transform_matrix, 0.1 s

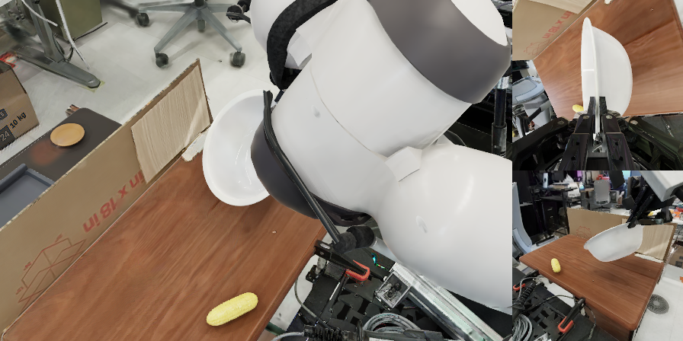R 500 -194 222, 23 52 -82, -34 -75 -57, 7. Camera 151 407 790, 38 -56 -73, -83 -56 0
matrix: 0.914 -0.337 0.225 0.500 -0.406 -0.752 0.520 -0.194 -0.006 -0.567 -0.824 0.222; gripper: 0.007

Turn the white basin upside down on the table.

matrix: 0.917 -0.327 0.230 0.503 -0.400 -0.753 0.522 -0.194 0.002 -0.571 -0.821 0.225; gripper: 0.000
